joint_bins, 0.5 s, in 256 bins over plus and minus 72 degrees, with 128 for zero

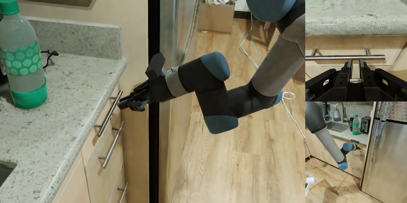R joints -218 -36 105 -204 -49 -32, 724 -196 -76, 83 18 -53, 21 -98 -1, 14. Camera 327 478 511, 34 -73 -60, -91 -42 0

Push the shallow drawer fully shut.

113 107 154 134 139 112 239
